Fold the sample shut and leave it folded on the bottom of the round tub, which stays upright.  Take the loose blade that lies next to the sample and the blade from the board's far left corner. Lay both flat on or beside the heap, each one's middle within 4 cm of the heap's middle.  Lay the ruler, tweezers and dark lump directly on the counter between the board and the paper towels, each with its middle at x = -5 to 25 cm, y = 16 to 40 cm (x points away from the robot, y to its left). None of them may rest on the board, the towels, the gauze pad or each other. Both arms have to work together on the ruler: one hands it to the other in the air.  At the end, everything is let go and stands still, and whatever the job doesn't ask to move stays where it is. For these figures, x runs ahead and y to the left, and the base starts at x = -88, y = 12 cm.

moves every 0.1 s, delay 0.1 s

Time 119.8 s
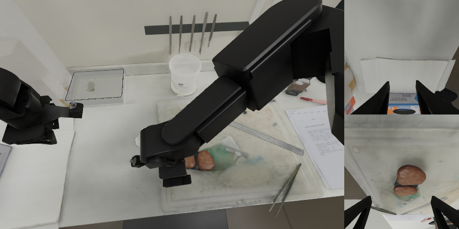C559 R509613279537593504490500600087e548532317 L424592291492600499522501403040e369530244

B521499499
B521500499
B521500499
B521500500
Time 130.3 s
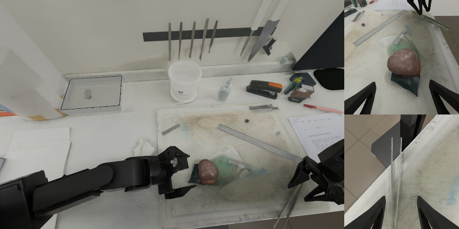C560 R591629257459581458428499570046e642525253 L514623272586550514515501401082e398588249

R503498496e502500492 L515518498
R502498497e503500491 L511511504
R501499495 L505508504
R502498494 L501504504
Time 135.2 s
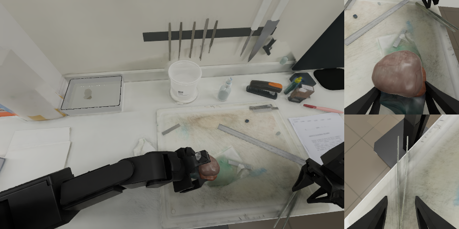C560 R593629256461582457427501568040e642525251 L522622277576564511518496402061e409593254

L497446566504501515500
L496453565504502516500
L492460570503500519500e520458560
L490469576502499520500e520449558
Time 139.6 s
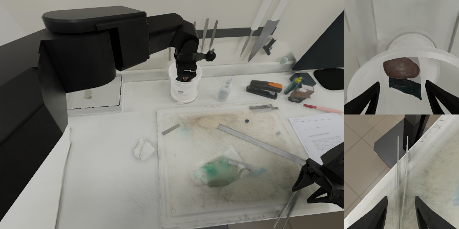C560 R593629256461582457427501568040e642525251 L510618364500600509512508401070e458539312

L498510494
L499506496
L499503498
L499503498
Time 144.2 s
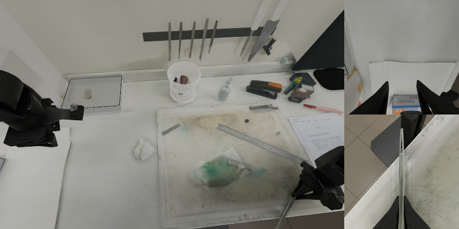C560 R592634255460582460429500571006e641528253 L422597288492600497523499403042e369513251

L500497502
L500498501
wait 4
R500493500500502500495
R499487500500504500495
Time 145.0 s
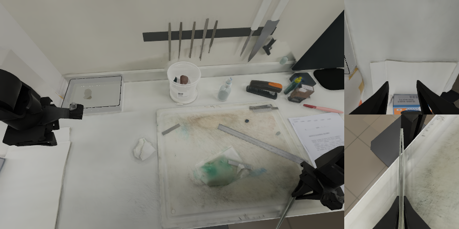C560 R592634255460582460429500571006e641528253 L422597288492600498523500403042e369513250

R490477502501509500495
R480469505502513501495
R459471511503515502495
R444477514503517502495
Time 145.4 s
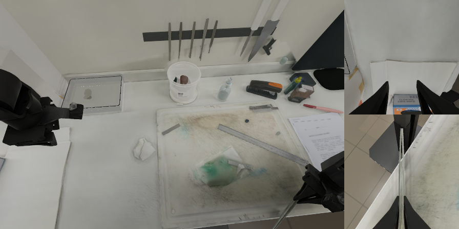C560 R586629253455582465443504582006e643526250 L422597288492600498523500403042e369513250

R433480511503516503495
R427482508502516503495
R425485503501516503495
R424486503501516504495
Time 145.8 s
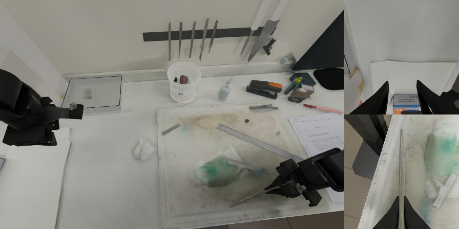C560 R566624258450584480467502594006e641529254 L422597288492600498523500403042e369513250

R424488501500516505495e481550523
R423489500500517505495e474561521
R423490500500518505495
R422487501500517506495
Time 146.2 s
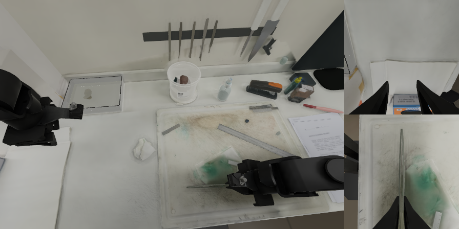C560 R538623262447585498496500600006e633548264 L422597288492600498523500403042e369513250

R422487502501517506495
R423489503501517505495
R423490504500519505495e423575494
R426492508501520504495e417567486
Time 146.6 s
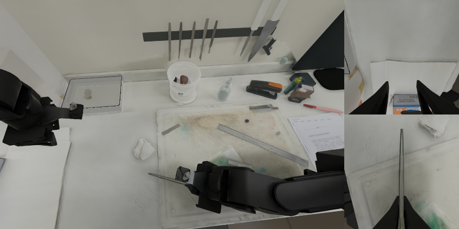C560 R505621263447584516528499596006e606581270 L422597288492600498523500403042e369513250

R431499508500520503495
R435499511501519502495
R447505511500517501495
R456511509500515500495
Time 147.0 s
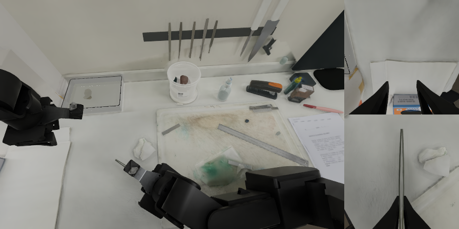C560 R481620265451582529550500586006e576601265 L422597288492600498523500403042e369513250

R466523510501516498495
R467532510500516499495
R475533507500513499495e470511470
R485532507500510497495e480507475
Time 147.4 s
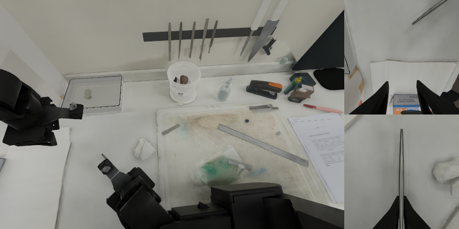C560 R462627266456581539568502573006e555608255 L422597288492600498523500403042e369513250

R496525507500507497495
R500517507501503498495
R503507507
R504503504
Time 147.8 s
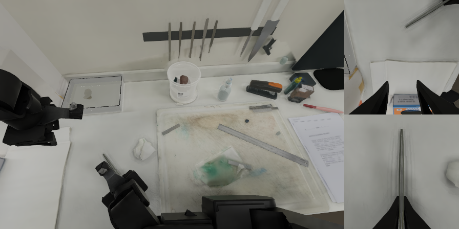C560 R459635267461582542573499569006e550609249 L422597288492600498523500403042e369513250

R503500504500501500525
R503500504500501500525
R503500504500501500519
R503500504
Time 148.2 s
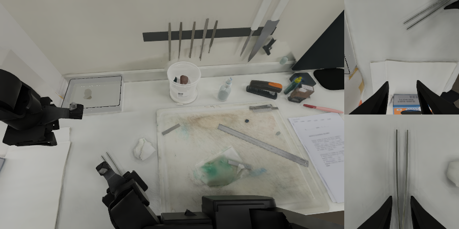C560 R459636267461582542573499568027e550609249 L422597288492600498523500403042e369513250

R503501503
R502500502
hold
hold
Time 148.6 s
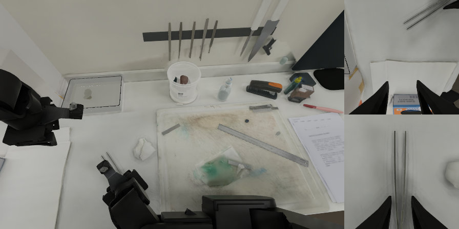C560 R459636268461582543573500568029e550609249 L422597288492600498523500403042e369513250

hold
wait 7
R500495500500498499500
R500491500500496498500
R503480506500490496500
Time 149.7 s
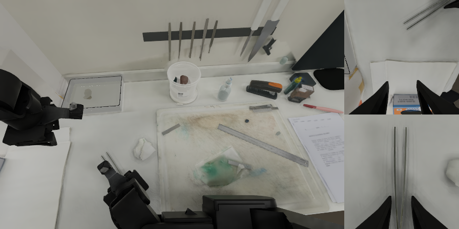C560 R460636267462583541572499569029e551609251 L422597288492600498523500403042e369513250

R506472513501485495500
R513465525502480494513
R519465526500477491513
R524468536502476491508
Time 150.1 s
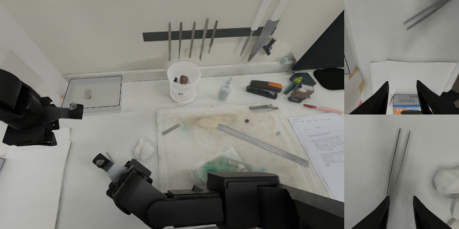C560 R464629271465589528553495585037e555603265 L422597288492600498523500403042e369513250

R525474539502476492500
R531484543502477490500
R533491543502477489500e530442555
R533496546502477488500e525436552
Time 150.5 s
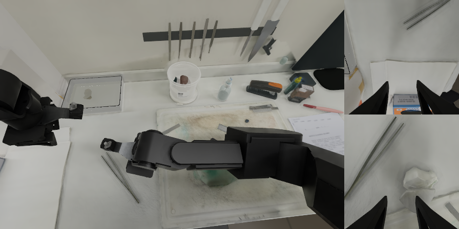C560 R474622283469594512516493598041e566587287 L422597288492600498523500403042e369513250

R535500549503476486500
R534508545501479486500
R533513542501479485500
R529517538501481486500e493453525
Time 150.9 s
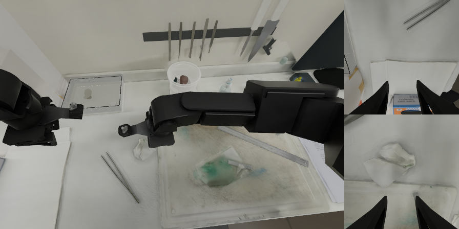C560 R486621298482598503476492597041e573565303 L422597288492600498523500403042e369513250

R525520535501484488500e487460521
R520519528502486489500
R512518520501489491500
R504512511501492495500
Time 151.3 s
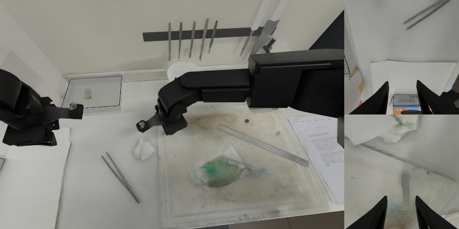C560 R496628309495600499453499588041e571553309 L422597288492600498523500403042e369513250

R501507511502495496500
R501502507502497498500
R497500505
R496499503
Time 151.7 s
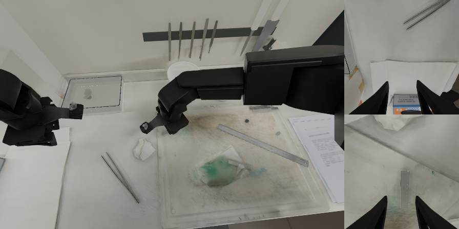C560 R498631311499600498448501586041e569552310 L422597288492600498523500403042e369513250

R496499503
R497499503
R497499503
R497499501
R498500501
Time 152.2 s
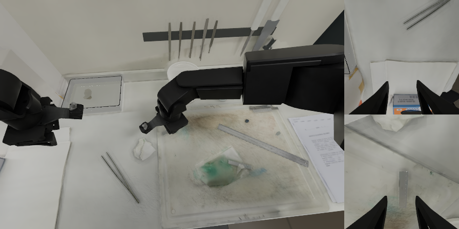C560 R497631311499600499448500585041e568551310 L422597288492600498523500403042e369513250

hold
hold
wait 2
R501505499500501499500
R502510498
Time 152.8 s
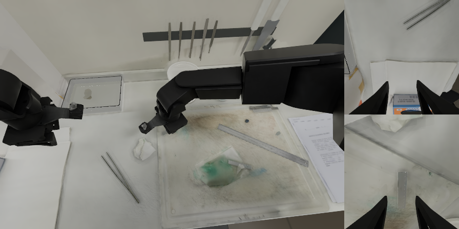C560 R497631312499600500447500585041e567551310 L422597288492600498523500403042e369513250

R502512497
R501511495
R501513493
R500514493
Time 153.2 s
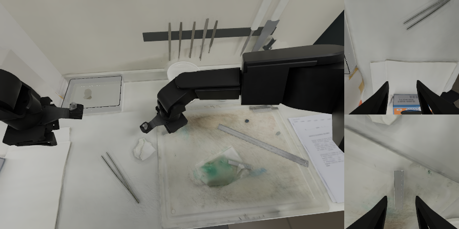C560 R498633313500600502448498585041e567552310 L422597288492600498523500403042e369513250

R500513493
R500511494
R500511493
R500509494
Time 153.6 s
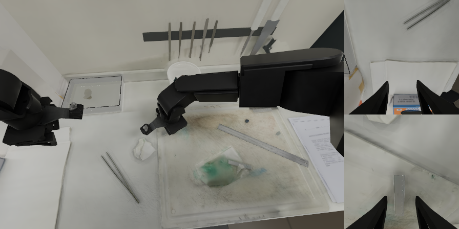C560 R498636313500600502448498585041e566553310 L422597288492600498523500403042e369513250

R501507493
R501505493497501499500
R501503493497501499500
R500503494
R500503494
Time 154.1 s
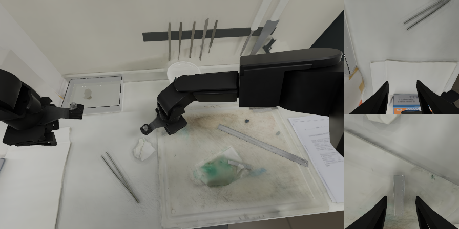C560 R498636313500600502448498585042e566553310 L422597288492600498523500403042e369513250

R500504494498501500467
R500504494498501500467
R500504494498501500481
R500504494
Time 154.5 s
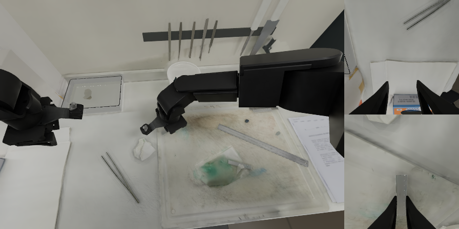C560 R498636313500600502448499585013e566553310 L422597288492600498523500403042e369513250

R500504494
R500504495
R500504495499500500506
R500503495
R500503495
R500502494
R500500500500500500500
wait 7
R500494500
R500489499500502500500
R501478500500503501500
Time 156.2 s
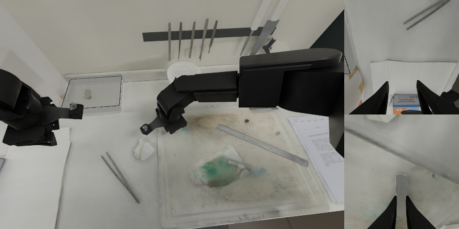C560 R498636313502600502449500586013e566553310 L422597288492600498523500403043e369513250

R502468500500502501500
R513472506501502501500
R522480513503503502500
R541491514502506501500
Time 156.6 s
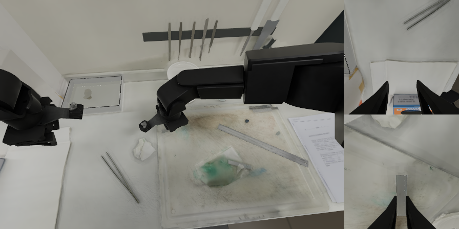C560 R500629312502600500452501588013e570550310 L422597288492600498523500403043e369513250

R553493515501506500500
R563493517501507500500
R566492519502508501500
R567492516502508501500
